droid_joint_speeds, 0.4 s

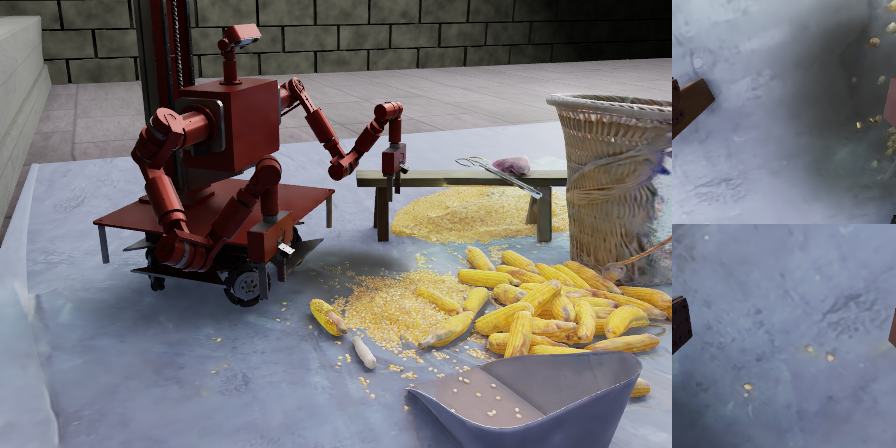R joints 141 -58 -102 -102 52 141 26, 318 -410 230, 0 0 -100, 2 -100 0, 94. L joints -123 -87 103 -110 -15 140 -21, 402 409 233, 1 -1 -100, 0 -100 1, 94. Camera 947 -1677 904, -32 88 -34, 94 34 0

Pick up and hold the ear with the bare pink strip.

[0.02, -0.06, -0.15, 0.05, 0.00, -0.18, 0.32, 0.00, -0.01, 0.00, 0.00, 0.02, 0.00, 0.00, 0.00, 0.00]
